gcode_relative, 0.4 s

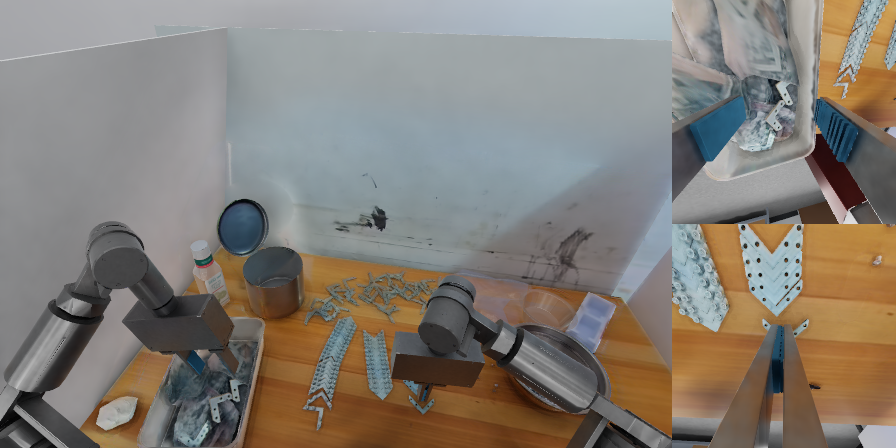R 369 -180 39, 0 -1 -100, -12 -99 1, 0. L 375 218 130, -3 -25 -97, -12 -96 25, 63. Base. Camera 53 0 691, 81 -1 -59, 0 -100 1

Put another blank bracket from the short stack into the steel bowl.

T1 G91 G1 X-0.3 Y0.8 Z0.3 A0.0 B0.0 C0.0 S41.9
T2 G91 G1 X0.0 Y0.0 Z0.0 A0.0 B0.0 C0.0 S62.9
